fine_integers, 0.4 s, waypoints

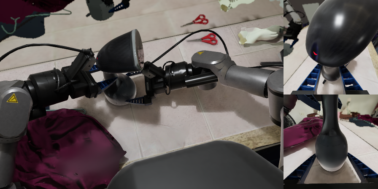R 456 -23 48, 15 92 -35, 99 -17 -1, 99. L 463 27 168, 31 -85 -43, -94 -34 0, 46. Camera 130 6 741, 38 -10 -92, -24 -97 0
45554,-2286,4816,-16223,-13511,-11046,9893,46307,2719,16760,18388,-12854,11569,4558

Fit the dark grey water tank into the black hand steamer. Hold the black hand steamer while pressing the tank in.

45458,-2170,4829,-16194,-13506,-11042,10100,46257,2667,16692,18388,-12854,11569,6170
